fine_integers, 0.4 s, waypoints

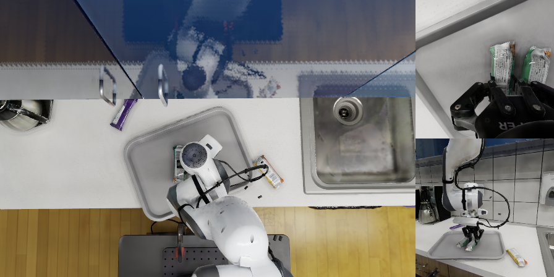R 438 13 21, -2 -1 -100, -2 100 -1, 34. Camera 360 -14 1414, 12 -1 -99, 0 -100 1
43801,1276,2074,270,-31186,141,3376

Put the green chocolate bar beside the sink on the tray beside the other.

44519,1611,2240,32,-31374,-70,1
